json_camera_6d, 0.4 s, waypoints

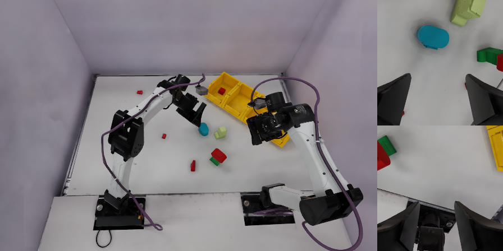R 277 53 810, -14 20 97, 93 -31 20, 48. L 24 -27 967, 60 37 71, 56 45 -70, 82. Camera 931, 1 -51 -86
{"right": {"position": [0.277, 0.053, 0.810], "rotation": [-0.346, -0.927, 0.143, 0.927, -0.315, 0.204], "gripper": 0.048}, "left": {"position": [0.024, -0.027, 0.967], "rotation": [0.578, -0.814, -0.061, 0.555, 0.447, -0.702], "gripper": 0.082}}

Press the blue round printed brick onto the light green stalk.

{"right": {"position": [0.278, 0.052, 0.811], "rotation": [-0.339, -0.930, 0.142, 0.930, -0.309, 0.197], "gripper": 0.048}, "left": {"position": [0.041, -0.014, 0.982], "rotation": [0.789, -0.577, -0.210, 0.410, 0.750, -0.518], "gripper": 0.082}}
